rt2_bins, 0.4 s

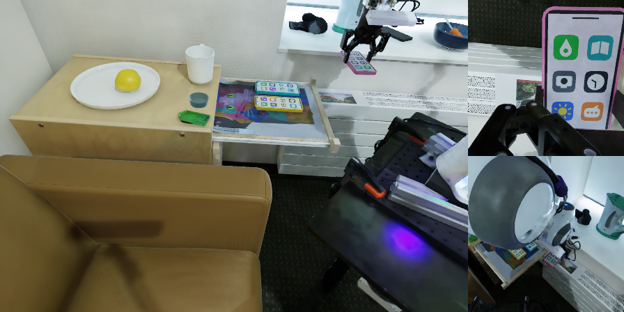R 418 -283 81, -4 3 -100, 69 72 -1, 73. Camera 99 624 490, 47 -51 -72, -69 -72 6

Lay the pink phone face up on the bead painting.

0 131 160 125 128 127 165 161
